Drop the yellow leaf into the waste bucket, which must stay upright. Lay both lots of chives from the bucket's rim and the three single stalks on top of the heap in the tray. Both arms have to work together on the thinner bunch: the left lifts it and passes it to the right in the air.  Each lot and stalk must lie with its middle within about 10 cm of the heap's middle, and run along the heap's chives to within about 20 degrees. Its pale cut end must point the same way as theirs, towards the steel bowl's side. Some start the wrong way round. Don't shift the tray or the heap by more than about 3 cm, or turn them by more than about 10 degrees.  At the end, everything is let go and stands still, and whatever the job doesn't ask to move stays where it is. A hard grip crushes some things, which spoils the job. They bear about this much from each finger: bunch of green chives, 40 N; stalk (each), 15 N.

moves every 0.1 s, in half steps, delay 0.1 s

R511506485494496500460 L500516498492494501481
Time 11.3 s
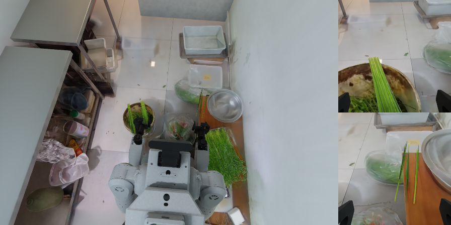C570 R570819348507538592600501492089e552806190 L452818359510535593599500489089e443807200

R520512467488490501460 L506532494484490501481
R535518452482488499460 L507534491484488499491
R540524439478484495471 L514530493486490497500e516502505
R534522442478484497487 L508528495486490499500e504502506
R536520441478484497500 L510528495486492499500
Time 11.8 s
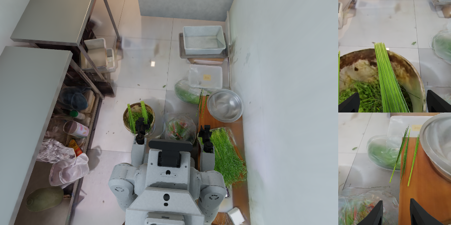C570 R578823338499550586600502501024e562803184 L453825357500547588600501499069e448807201

R536520441478484497500 L506530496486490499500
R536522441478484495500 L508530493486490497500
R536522441478484495500 L512532495486490495500e513504511
R536522439478484495500 L512530495486490497500e503506514
R536522441480484493500 L510530495486492497500
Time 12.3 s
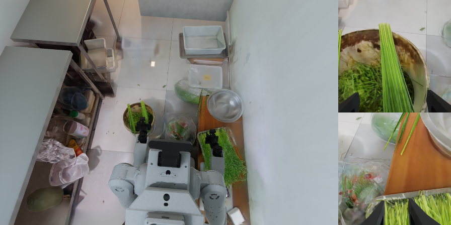C570 R589828325490565575599501513024e579795177 L453833356493558582600500508069e452808203

R536524439478484494500 L504530496486490499500
R536524437476484496500 L508532495486488495500e515506517
R538524439478484494500 L512532495486490495500e507506518
R536526441477484492500 L512532501486494495500
R534530442478484494500 L502532506488492499500
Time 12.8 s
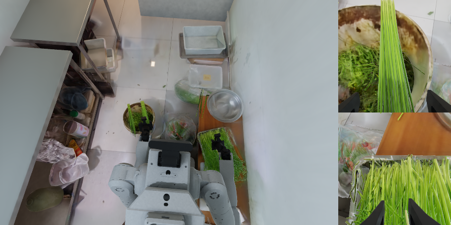C570 R598833311484578561597500525024e594785171 L453841355487567573599501517069e453810207

R532526446480486493500 L505530508490492497500e497508522
R522518462486490495500 L510520503494496494500e477508516
R505526482492494497500 L507518508496500498500
R499532492494496498500e494510506 L493518509
R498532494494496498500e488516507 L501518510496498498500e477506518
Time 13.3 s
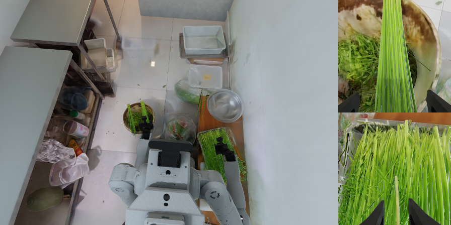C570 R604840303484585550595500532024e603778169 L453847356484572568598501522069e452811211

R498522502 L505514508e469506516
R494518500 L505510508
R496518496496498500500 L498508506500500500500
R498516496 L502510504
R498516498e490512505 L504510506498498498500e471504514
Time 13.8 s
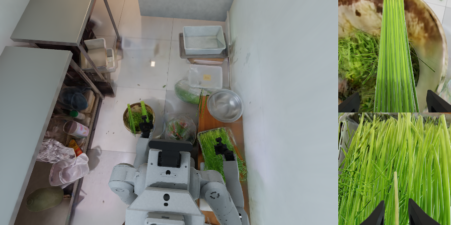C570 R605845303483586549595500532024e602780170 L453850357484573566597501523069e448812214

R496514498498496498500e486514505 L504510506e465504514
R494510500 L502506506
R492504501 L496502502
R494502498 L504500500
R494500498 L506500500
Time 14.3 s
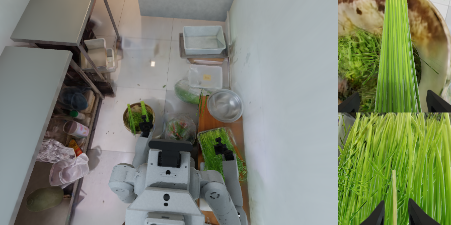C570 R605847303484586548594499533024e601782171 L452851358483574565597501524069e444813215

R494500498 L506500500
R494500498 L504500500
R494500498
R496500498
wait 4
R497512508500498500500 L501510508
R493522517500494500500 L497522518
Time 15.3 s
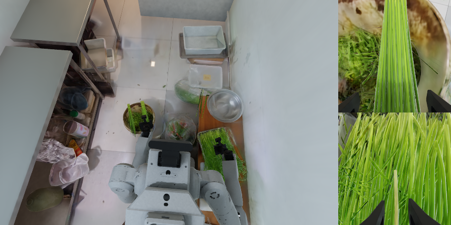C570 R604848303483586547594500534024e601782172 L452852358483574565597501524069e444813217

R495522516 L496528526500498500500
R503512514 L494528528
R505508508 L496524526e478506532
R504508504 L495520522e476506528
R504508502e484512503 L491516519500500502500
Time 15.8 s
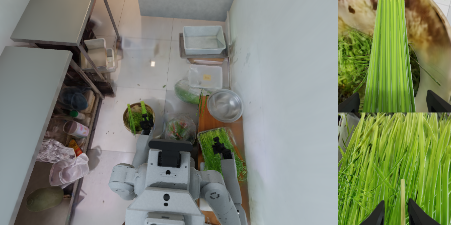C570 R602852305481586547593501536024e601784174 L454859364485574565597499524069e444814221

R504508500e482514503 L487508513
R506506502 L493508511
R506508500 L493510511
R508508499 L491512511e483502515
R508510499 L493510511500498502500e483502515
